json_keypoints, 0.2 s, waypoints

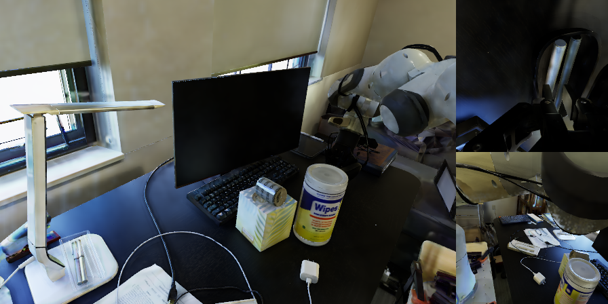R 449 -478 39, 2 50 -87, -89 39 21, 18. Camera 235 516 616, 50 -72 -48, -80 -60 7
{"arm": {"points": [446.9, -538.1, 143.1, 465.8, -485.5, 35.3, 431.7, -470.4, 43.4]}}

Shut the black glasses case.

{"arm": {"points": [447.0, -540.6, 143.9, 466.0, -487.5, 36.4, 432.3, -472.5, 44.4]}}
